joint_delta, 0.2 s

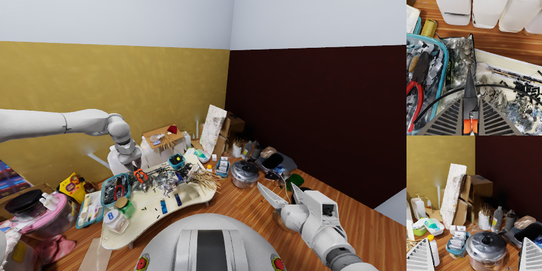R joints -128 4 8 -164 5 -16 6, 336 -262 271, 94 -1 -34, -1 -100 1, 119. L joints -55 68 128 -93 -162 16 59, 533 423 145, 17 14 -97, 68 -73 2, 21. Base. Camera 36 24 706, 84 0 -55, 0 -100 0

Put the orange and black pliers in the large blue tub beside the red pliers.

L478516528533520566472488 B500500500
